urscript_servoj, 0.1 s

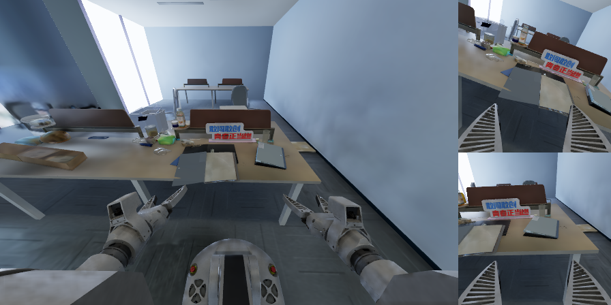R joints -144 5 8 -165 5 -24 7, 211 -259 212, 92 0 -38, -1 -100 -2, 119. L joints 141 -17 -9 -168 -17 31 -11, 219 255 228, 93 0 -36, 12 -94 32, 119. Base. Camera -113 23 636, 84 0 -55, 0 -100 0
servoj([-2.5102, 0.0853, 0.1412, -2.8854, 0.0860, -0.4155, 0.1178]) # right
rq_move(2) # right
servoj([2.4552, -0.3050, -0.1502, -2.9264, -0.2994, 0.5454, -0.1839]) # left
rq_move(2) # left
set_base([0.000, 0.000, 0.0000])

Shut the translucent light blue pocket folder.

set_base([0.010, -0.002, -0.0009])
